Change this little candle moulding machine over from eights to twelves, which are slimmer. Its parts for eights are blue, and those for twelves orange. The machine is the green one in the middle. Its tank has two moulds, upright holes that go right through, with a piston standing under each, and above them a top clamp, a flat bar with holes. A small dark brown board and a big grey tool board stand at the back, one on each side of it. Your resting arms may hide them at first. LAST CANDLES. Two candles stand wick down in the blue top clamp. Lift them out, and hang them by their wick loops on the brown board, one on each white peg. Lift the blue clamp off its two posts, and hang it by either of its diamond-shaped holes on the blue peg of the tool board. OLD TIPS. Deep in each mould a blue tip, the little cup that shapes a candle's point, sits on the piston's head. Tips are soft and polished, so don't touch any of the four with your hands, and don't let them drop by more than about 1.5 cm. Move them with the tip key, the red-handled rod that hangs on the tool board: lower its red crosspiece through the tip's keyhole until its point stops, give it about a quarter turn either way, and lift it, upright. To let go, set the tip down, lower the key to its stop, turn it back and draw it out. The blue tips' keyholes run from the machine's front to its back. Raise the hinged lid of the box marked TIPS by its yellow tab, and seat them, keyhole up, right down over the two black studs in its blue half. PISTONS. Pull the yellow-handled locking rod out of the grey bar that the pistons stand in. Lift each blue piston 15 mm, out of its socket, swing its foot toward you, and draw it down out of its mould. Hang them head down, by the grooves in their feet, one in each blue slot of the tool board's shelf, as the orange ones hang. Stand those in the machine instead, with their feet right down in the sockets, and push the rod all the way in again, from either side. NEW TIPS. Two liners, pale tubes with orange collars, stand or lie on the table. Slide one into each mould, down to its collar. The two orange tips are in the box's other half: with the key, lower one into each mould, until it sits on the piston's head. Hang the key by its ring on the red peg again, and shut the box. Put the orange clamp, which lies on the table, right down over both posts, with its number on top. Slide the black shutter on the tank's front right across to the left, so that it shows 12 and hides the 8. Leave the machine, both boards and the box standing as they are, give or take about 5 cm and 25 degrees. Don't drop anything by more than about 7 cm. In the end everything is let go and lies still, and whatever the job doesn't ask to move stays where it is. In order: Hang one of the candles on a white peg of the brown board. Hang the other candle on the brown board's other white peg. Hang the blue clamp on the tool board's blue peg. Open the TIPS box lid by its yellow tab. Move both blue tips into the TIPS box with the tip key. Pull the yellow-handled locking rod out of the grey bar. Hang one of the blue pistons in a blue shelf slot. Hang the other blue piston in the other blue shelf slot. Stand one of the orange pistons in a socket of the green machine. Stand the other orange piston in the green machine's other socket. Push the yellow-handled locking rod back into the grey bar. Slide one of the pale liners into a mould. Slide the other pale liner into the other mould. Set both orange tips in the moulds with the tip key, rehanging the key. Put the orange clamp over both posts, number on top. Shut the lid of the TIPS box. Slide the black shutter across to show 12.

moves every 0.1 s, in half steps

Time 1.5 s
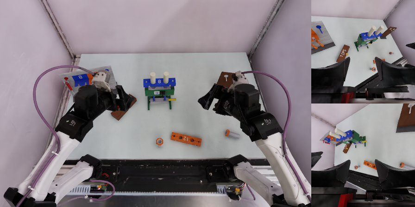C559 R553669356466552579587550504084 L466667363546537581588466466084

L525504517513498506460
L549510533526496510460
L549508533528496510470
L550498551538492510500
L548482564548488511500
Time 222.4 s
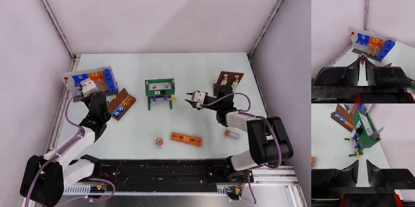C559 R536701382412521543526444579026 L421686379444514582582498557014

R498552500515496478500 L470526529499538504490
R498552498517498475500 L474526532501542504490
R496558499520496473500 L454534533500542502490
R497550496515498478500 L465528525500534502490
R500546502519498477500 L476526532500540502490
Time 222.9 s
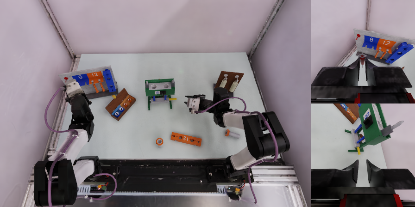C559 R535709383415528544516434573026 L405690381450515585586499551014

R499542504523498476500 L477530536500544502490
R497546507526496474500 L457536535500544502490
R496538503519496479500 L467530525500536502490
R493538507521496479500 L478522530505542503490
R488536512523496480500 L479508536509544505490
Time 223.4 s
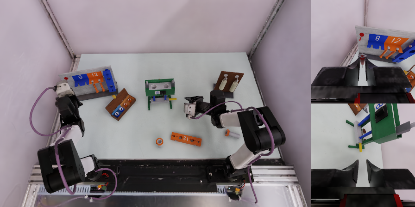C559 R536715384418534546506425566026 L395697385461518590592499540014

R482542513525496478500 L465508538509542505490
R485534510520496483500 L472498530509532505490
R480520515517498489500 L494476543513532508490
R473510520513500494500 L507466545516528510490
R467510523510500497500 L503472548513522508490
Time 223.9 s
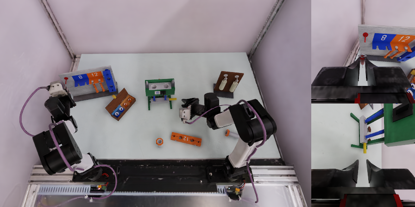C559 R532723386421539547497421561026 L387701389472519594596498529014

R465504525508500499500 L502482540511518506490
R476490528510500500500 L504484530509516505490
R483482525510502502500 L504482528509514505490
R488484516509500503500 L504480528509514505490
R490486512507500503500 L503482532509512505490
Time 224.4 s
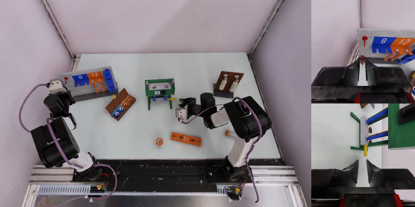C559 R530725388421539548496419559026 L386701392474518595596498527014

R489488510 L503486532507512505490
R489490510 L505488532507510505490
R491490509 L504486530507510505490
R493492507 L506486523507510505490
R499494504 L505486519507510505490
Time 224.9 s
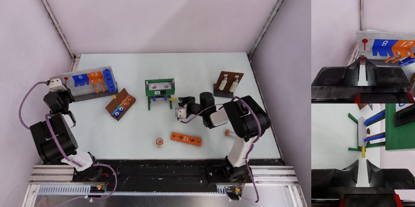C559 R528723389421537548497418557026 L385701396475518595597498526014

L506486515507508505490
L506486515507508505490
L506486513507508505490
L506488513507508505490
L506488513507508503490
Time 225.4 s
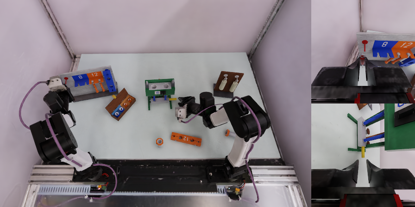C559 R528723389421537548497418557026 L385700396475516595597499525014

L507490509505508503490
L507492505502506502490
L507496503
hold
hold
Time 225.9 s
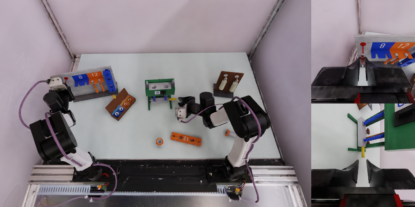C559 R528723389421537548497418557026 L386699398478514596597500523014

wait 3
L501502504500502500490
L503502508
L502502514
L500504516
L498506516
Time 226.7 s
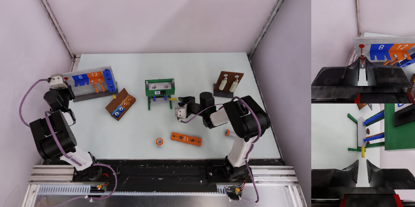C559 R528723389421537548497418557026 L386699400479513597598500521014

L494506517
L494508517
L492508517
L494508511
L491510509
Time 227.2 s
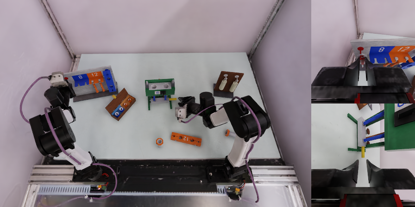C559 R528723389421537548497418557026 L386699403481514597598500520014

L491512507
L491510507
L492508503
L494506501
L494506499
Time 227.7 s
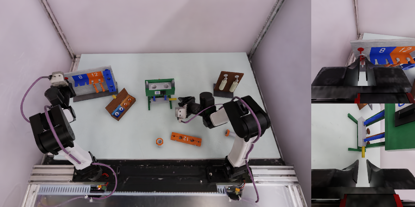C559 R528723389421537548497418557026 L386700404481513597598500519014

L494506499
L494506499
L496506499
L496506499
L498506498
L500504498
hold
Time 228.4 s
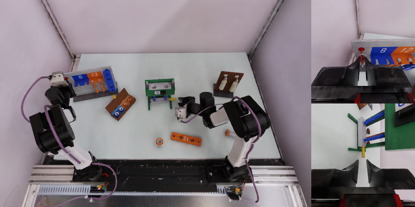C559 R528723389421537548497418557026 L386700404479514597598500521014

hold
hold
R487504506 L502502498500502500516
R475508512 L500502498500502500516
R470512517 L500502498500500500515
R468520517
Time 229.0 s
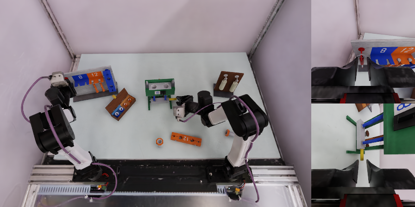C559 R525723391420536547496418557026 L385700404479513597598500521028

R472522518 L504500475
R473518522 L509496452
R482510517502506502500 L518492431
R490506512502506502500 L528480419502504502500
R499504506502506502500 L548472432504516501500
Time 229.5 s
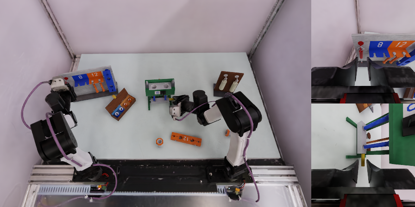C559 R521726393420537546496419558026 L388699397479513597598500522028

R499504506 L573482445502530500500
R499506504 L577498462497534496500
R501506504 L588506467495538495500
R500506502 L598506469493542495500
L595508472493540495500
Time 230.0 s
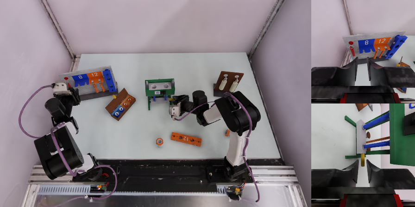C559 R521726394420536548497418557026 L399693390495508600600500505029

L603504472495544497500
L607508472495546497500
R502504498 L599516471493542495500
R501504496 L602512468493544495500
R501504496 L602506466495544497500
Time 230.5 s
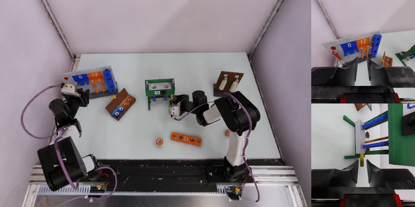C559 R521725394421536549498418557026 L414690388516506599599500484029

R501504496 L596508467493540497500
R501504496 L600510467493542497500
R501504496 L602510466493544495500
R501504496 L592514466493540495500
R501504496 L594512464493542495500
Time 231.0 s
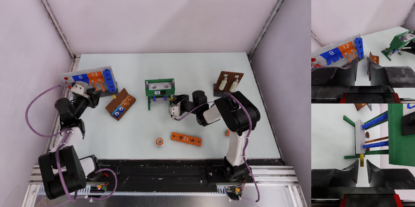C559 R521725394421536549498418557026 L430686385539503592592501461029

R501504496 L596510463493542495500
R501504496 L590510464493540495500
R501504496 L594508464493540495500
R501504496 L594504464493540495500
R502504498 L586502465493538495500
